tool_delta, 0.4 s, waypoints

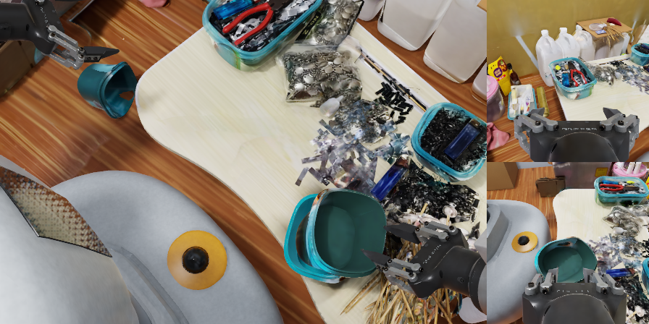R 178 773 173, -48 78 41, 70 5 72, 43. L -204 763 500, 74 58 35, 43 0 -90, 102. Camera 930, 0 94 35, 100 0 0

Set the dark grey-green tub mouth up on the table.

R551548530539490460499
